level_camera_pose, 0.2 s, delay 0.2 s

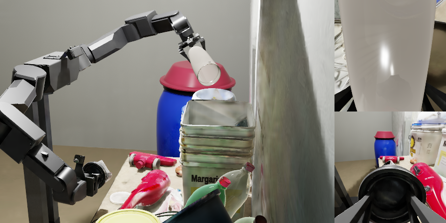R -260 712 1437, 34 9 94, 94 1 -34, 51. L 139 421 2073, 47 88 1, -88 47 -5, 79. Camera 882, 0 31 95, 100 0 0
R435678609534509594594501466051 L535605768547588501412547495079

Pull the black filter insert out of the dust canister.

R436678609534508594594501466092 L535604767546589507411546497038
